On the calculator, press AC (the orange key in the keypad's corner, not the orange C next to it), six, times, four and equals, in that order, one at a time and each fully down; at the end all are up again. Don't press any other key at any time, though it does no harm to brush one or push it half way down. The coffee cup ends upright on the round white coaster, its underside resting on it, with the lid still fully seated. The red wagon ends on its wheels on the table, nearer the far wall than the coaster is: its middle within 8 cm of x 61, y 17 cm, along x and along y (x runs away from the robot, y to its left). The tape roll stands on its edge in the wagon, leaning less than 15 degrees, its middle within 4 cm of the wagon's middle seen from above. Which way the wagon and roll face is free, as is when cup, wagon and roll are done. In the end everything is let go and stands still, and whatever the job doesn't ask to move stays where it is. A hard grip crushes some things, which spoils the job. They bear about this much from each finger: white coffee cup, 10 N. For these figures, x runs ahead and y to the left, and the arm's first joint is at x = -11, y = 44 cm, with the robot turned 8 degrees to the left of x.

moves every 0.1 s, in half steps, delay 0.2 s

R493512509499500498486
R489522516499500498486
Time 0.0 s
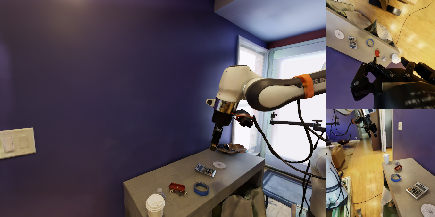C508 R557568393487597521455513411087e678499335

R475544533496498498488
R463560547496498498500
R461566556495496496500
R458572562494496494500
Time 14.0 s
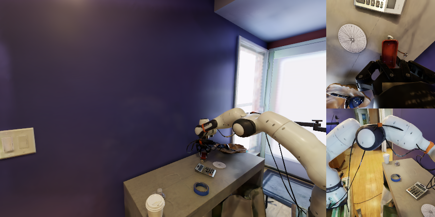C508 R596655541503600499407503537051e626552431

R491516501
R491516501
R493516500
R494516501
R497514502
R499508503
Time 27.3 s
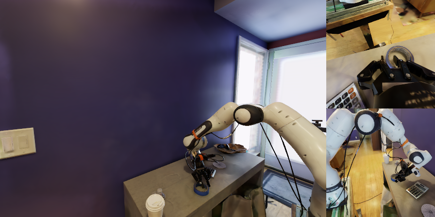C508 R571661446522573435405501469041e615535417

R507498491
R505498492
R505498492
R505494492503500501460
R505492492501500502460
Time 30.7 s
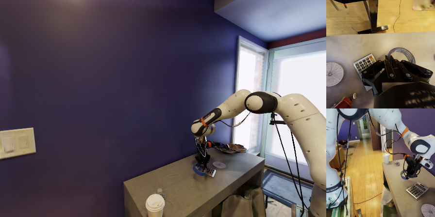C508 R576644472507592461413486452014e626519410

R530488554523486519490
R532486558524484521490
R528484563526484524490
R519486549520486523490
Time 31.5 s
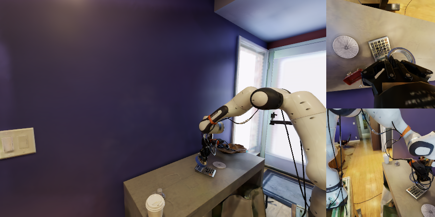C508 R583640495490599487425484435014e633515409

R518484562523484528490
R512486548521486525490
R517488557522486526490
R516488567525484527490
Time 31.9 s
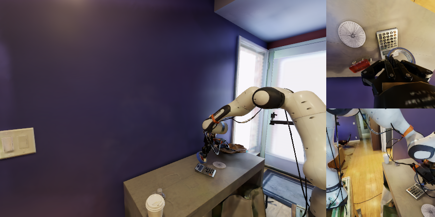C508 R585638505479598498433484428014e637514410

R511492554520486523490
R514494564521486525490
R514496575525484527490
R507498568521486525490
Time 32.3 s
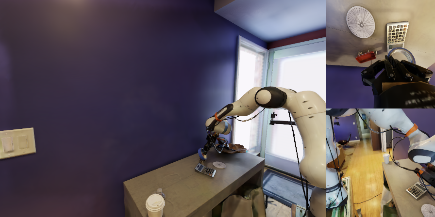C508 R588635513468594508440486421014e643514412

R510498580523486528490
R509496590526484529490
R505496583522486526490
R510494592523486528490
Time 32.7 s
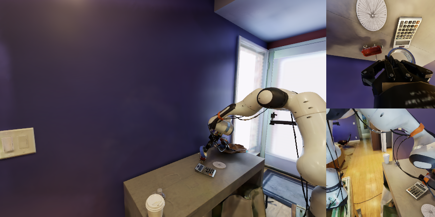C508 R591634522457589515448489415014e648517415

R508492597527486530490
R504492590523488528490
R507504587522490526490
R504514579519490524490
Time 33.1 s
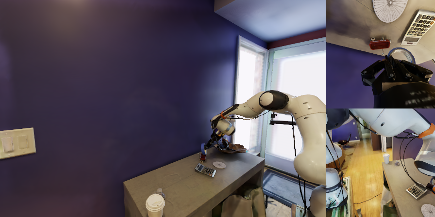C508 R594632533446581522456494410014e655522420

R499520570516492523490
R498520564515492521490
R496516556511494519490
R496508544507496517490
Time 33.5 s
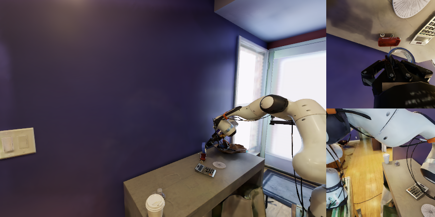C508 R596633541439575526461499408014e661529426

R493508532505498513490
R493508523503498512490
R493510516502498511490
R495514515501498509490
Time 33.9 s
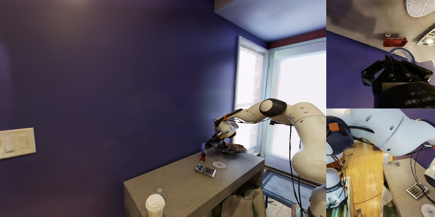C508 R596636546435571528462502407014e663535429

R496516514501498509490
R498512513501498509490
R497508511501500509490
R497502511501500509490
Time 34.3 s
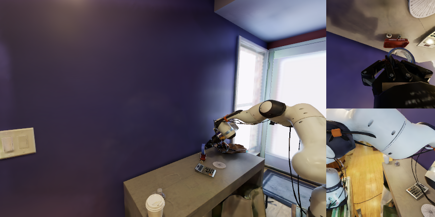C508 R596638547435570527463502407014e663537430

R497498511501500509490
R497496511502500508490
R497496511501500506490
R498498508501500506490
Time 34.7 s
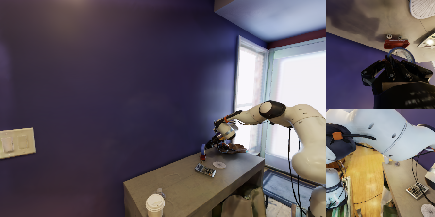C508 R596639547434570527463502407014e664538430

R499500505
hold
hold
hold
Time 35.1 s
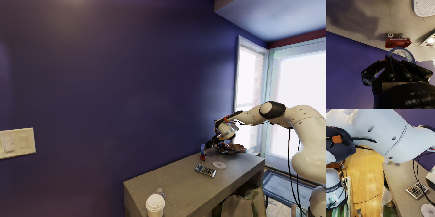C508 R596639548432568528463501407014e665539431

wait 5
R500510500
R500518504
R500530504
R500538504
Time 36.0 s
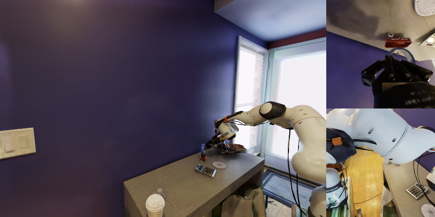C508 R596639548432567528463501407014e665540431

R500536504
R501534506
R501530509
R502526511
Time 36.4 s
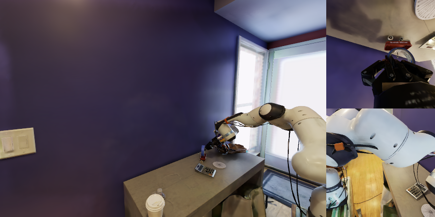C508 R595642548431567527463500407014e665542432

R502522511
R501520509
R499520510
R500514504
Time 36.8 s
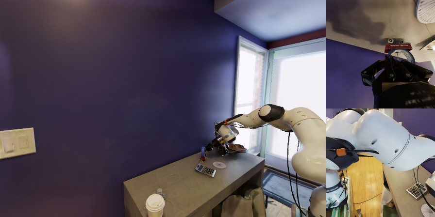C508 R596645547431567527464500407014e665544433

R501510502
R503506501
R502506503
R502506503
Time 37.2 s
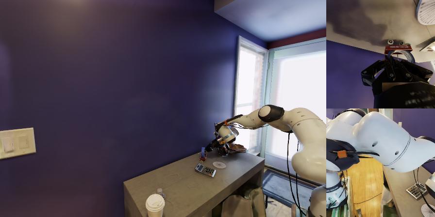C508 R596647547431567526464500407014e666545433

R502506503
R502506503
R501506502
R499506498
R501504497
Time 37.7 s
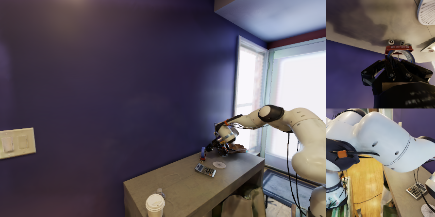C508 R596647548431567527463501407014e665545433

R500504496
R501504495
R501504495
R501504495
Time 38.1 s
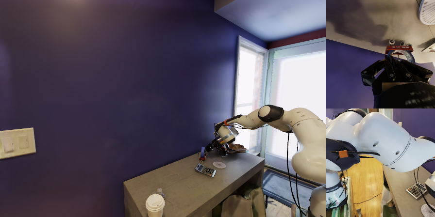C508 R596647548432567528463501407014e665545433

R501504495497500499522
R501504495497498499522
R501504495497498499522
R502500499499500498514
R505494504500500500505
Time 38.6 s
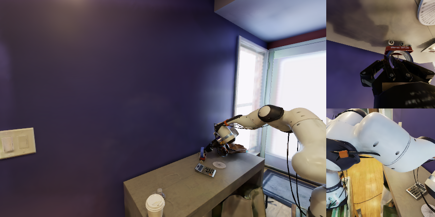C508 R596647548432568528463501407021e665545433

R503492505
R503492505
R503492505
R503492505
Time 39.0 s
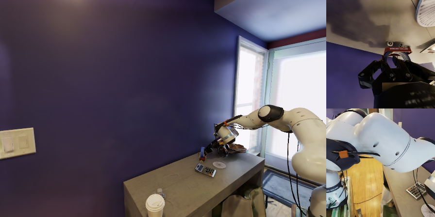C508 R596648547432568527463500407036e665545433

R502494503
R501496502
hold
hold
hold
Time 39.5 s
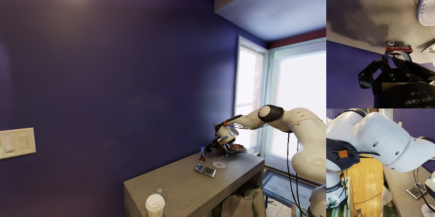C508 R596647548432568528463501407036e665545433

hold
hold
hold
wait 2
R510490497
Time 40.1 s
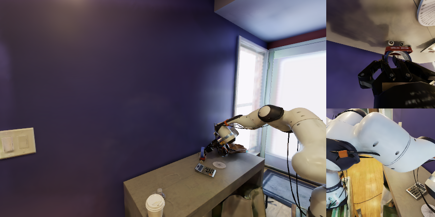C508 R596647548432568528463501407036e665545433

R519480493
R546454480
R569434464
R563438433492508495464
R544448405487514494464
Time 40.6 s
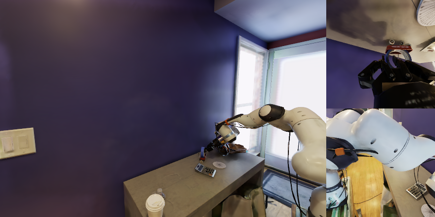C508 R599644548432568528463501407036e666542432

R517464390483516494466
R493482381482520492476
R486496381480524489485
R484504382480526489495
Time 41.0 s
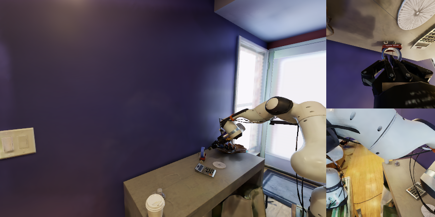C508 R606637540434570527459497409010e669531425

R484506382479528487500
R485504384480530486500
R484502386480530486500
R483500385480528486500
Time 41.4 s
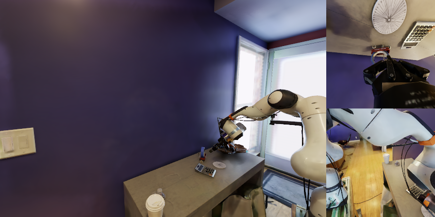C508 R604637527439575526451489414000e667522420

R483498385480528486500
R487500387480528486500
R488500389482528485500
R491500389482528485500
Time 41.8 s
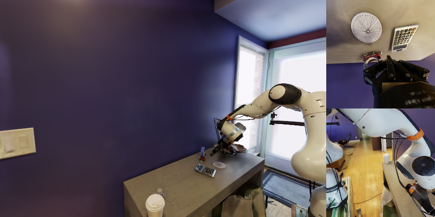C508 R600639510446581524439482423000e660513412

R492500391482528485500
R497498420488522488500
R500498428491520489500
R502498436492518491500
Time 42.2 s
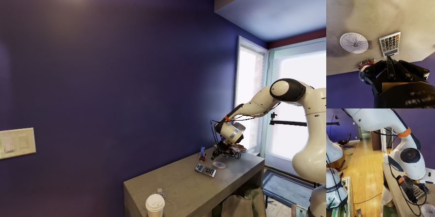C508 R597639497453586521430478432000e655508405

R501500439492518491500
R500500444492516491500
R499500452495514491500
R499500459496510493500
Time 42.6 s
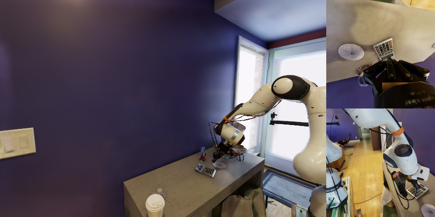C508 R596640488457588519424476439000e651504400

R501500467498508492500
R502500471499506494500
R503500473499506494500
R501500474499506494500
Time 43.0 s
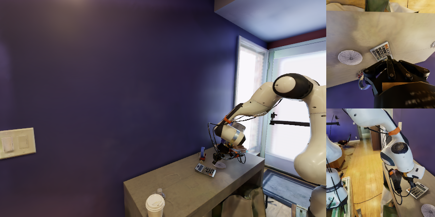C508 R595640482460590517420475445000e649502396

R501502474500504493500
R501500478500502493500
R503500485501502495500
R503500489503502494500
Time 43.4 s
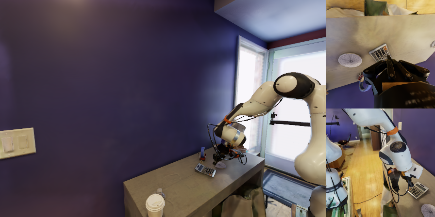C508 R594640479461591516419474448000e648501394

R503500494
R503502494
R503502494
R503500494
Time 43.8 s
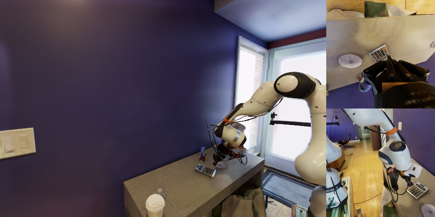C508 R594640479462591516418475449000e647501394

R501500495
hold
hold
hold
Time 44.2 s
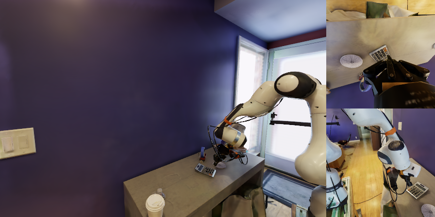C508 R595640478464592517417477449000e647501393

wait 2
R490518503
R482534506
R472558507
R465576511
R461580516
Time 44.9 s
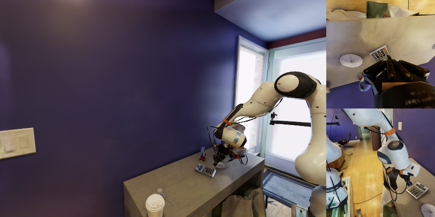C508 R594641477465592518417478448000e646501394

R464570521
R472562523499500505500
R478554522
R484542521
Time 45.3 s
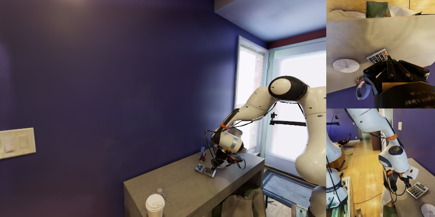C508 R591649477465592518417479449000e646505401

R490534518
R492528518
R494522517
R495518515
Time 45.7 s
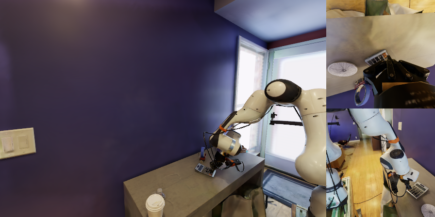C508 R589653477465592517417478449000e646509406

R495516515
R496514514
R496514514
R496514514
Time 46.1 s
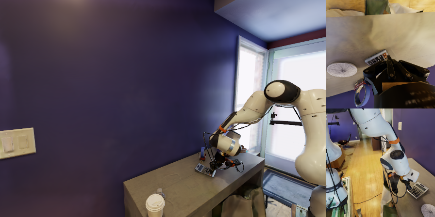C508 R589654478465592517417478449000e646510407

R495514512
R496512509
R498512504
R498510501
